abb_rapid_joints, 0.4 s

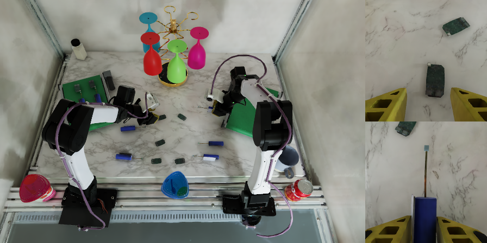R joints 9 116 86 -53 -29 -73, 395 -174 67, 6 49 -87, 99 -13 0, 22. L joints -16 106 51 5 33 33, 374 92 42, 35 -69 -63, -89 -46 1, 41. Camera -175 -30 946, 49 0 -87, 4 -100 3
T_ROB_R: MoveAbsJ [8.5,115.7,86.0,-52.6,-28.6,-73.0], vmax, fine, tool0;
T_ROB_R: g_MoveTo 22.1;
T_ROB_L: MoveAbsJ [-15.7,105.7,50.5,5.4,33.4,32.9], vmax, fine, tool0;
T_ROB_L: g_MoveTo 41.2;

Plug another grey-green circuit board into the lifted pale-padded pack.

T_ROB_R: MoveAbsJ [8.7,115.7,85.5,-52.1,-28.7,-72.9], vmax, fine, tool0;
T_ROB_R: g_MoveTo 0.0;
T_ROB_L: MoveAbsJ [-16.0,106.0,50.1,7.0,36.5,34.3], vmax, fine, tool0;
T_ROB_L: g_MoveTo 41.6;
